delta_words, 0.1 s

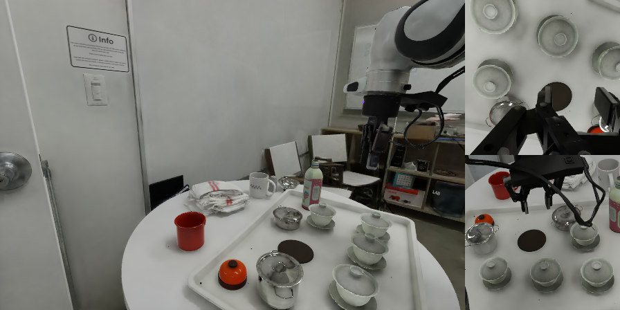R 343 159 540, -8 99 -9, -27 -11 -96, 45. Camera 435, 0 26 97, 100 -2 0

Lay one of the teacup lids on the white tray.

R left 12 down 28 away 34 tipaway 1 ccw 1 open 1
